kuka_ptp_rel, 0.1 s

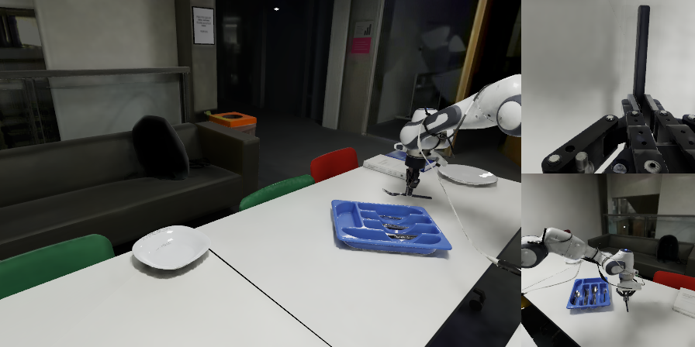R joints -28 57 -1 -67 2 125 -71, 664 -375 56, 1 0 -100, -65 76 -1, 11. Camera 81 898 615, 72 -59 -37, -63 -78 3

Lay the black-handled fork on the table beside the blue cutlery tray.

PTP_REL {A1 -0.02, A2 0.79, A3 0.00, A4 0.48, A5 0.01, A6 0.29, A7 -0.03}
GRIP(0.0)
